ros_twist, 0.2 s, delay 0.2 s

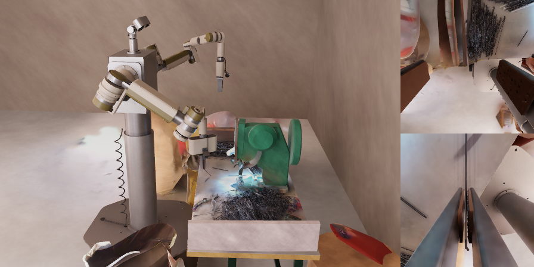R 343 -20 49, 0 0 -100, -88 -48 0, 3. L 407 381 382, 0 1 -100, 0 -100 -1, 84. Camera 522 -1837 901, -10 93 -34, 99 11 0

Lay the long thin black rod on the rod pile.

right_twist: {linear: {x: 0.045, y: -0.276, z: 0.026}, angular: {x: 0.00, y: 0.02, z: -0.10}}
right_gripper: {position: 0.000}
left_twist: {linear: {x: 0.000, y: 0.000, z: 0.000}, angular: {x: 0.00, y: 0.00, z: 0.00}}
left_gripper: {position: 0.084}
